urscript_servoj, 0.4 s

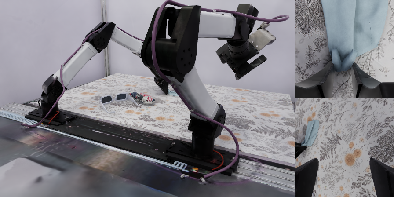R joints -18 47 43 -28 -14 35, 279 -329 214, 87 -3 -50, -36 -72 -59, 77. L joints -26 140 111 -25 18 22, 506 18 18, 37 -53 -76, -81 -58 1, 23. Camera -578 -427 383, 84 43 -33, 46 -89 0
servoj([-0.3121, 0.8175, 0.7528, -0.4849, -0.2430, 0.6116]) # right
rq_move(27) # right
servoj([-0.4513, 2.4429, 1.9417, -0.4419, 0.3212, 0.3871]) # left
rq_move(187) # left

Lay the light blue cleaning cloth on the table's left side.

servoj([-0.2726, 0.8144, 0.7373, -0.4632, -0.2401, 0.5971]) # right
rq_move(28) # right
servoj([-0.4249, 2.3556, 1.9206, -0.4799, 0.3565, 0.3957]) # left
rq_move(255) # left
